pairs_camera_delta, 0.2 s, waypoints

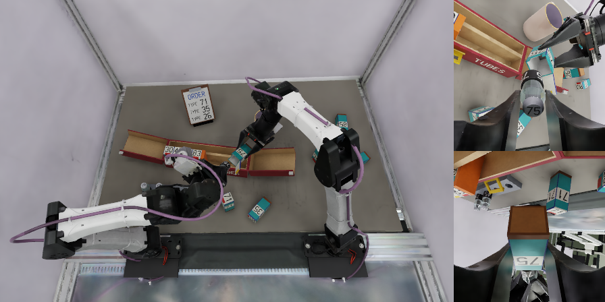R 57 2 893, -42 66 63, 72 66 -21, 35. L -23 58 804, 25 -61 75, 73 -39 -56, 30. Camera 965, -5 -49 -87

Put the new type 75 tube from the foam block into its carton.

R: position x=+0 y=-2 z=+1 rotation rx=+0.2 ry=-0.4 rz=+0.2 grip=-11 | L: position x=+0 y=-1 z=-2 rotation rx=+0.1 ry=+0.4 rz=+0.0 grip=-10
